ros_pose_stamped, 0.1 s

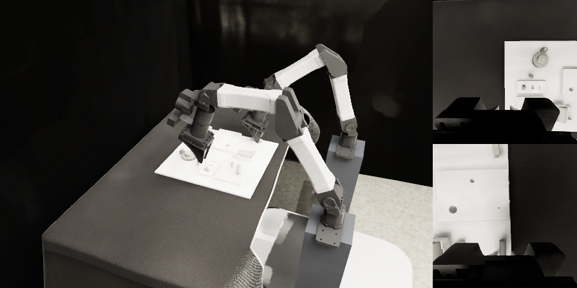R 356 -124 20, 31 -2 -95, -4 -100 1, 31. L 452 242 126, 31 -1 -95, -1 -100 1, 26. Camera 22 1153 819, 33 -78 -53, -92 -39 0
right_pose: {position: {x: 0.3559, y: -0.1238, z: 0.0203}, orientation: {x: 0.988, y: -0.020, z: 0.155, w: 0.009}}
right_gripper: {position: 0.0311}
left_pose: {position: {x: 0.4522, y: 0.2422, z: 0.1258}, orientation: {x: 0.988, y: -0.005, z: 0.155, w: 0.005}}
left_gripper: {position: 0.0264}

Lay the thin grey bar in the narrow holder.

right_pose: {position: {x: 0.3627, y: -0.1211, z: 0.0274}, orientation: {x: 0.986, y: -0.021, z: 0.166, w: 0.004}}
right_gripper: {position: 0.0322}
left_pose: {position: {x: 0.4522, y: 0.2422, z: 0.1257}, orientation: {x: 0.988, y: -0.005, z: 0.155, w: 0.005}}
left_gripper: {position: 0.0267}
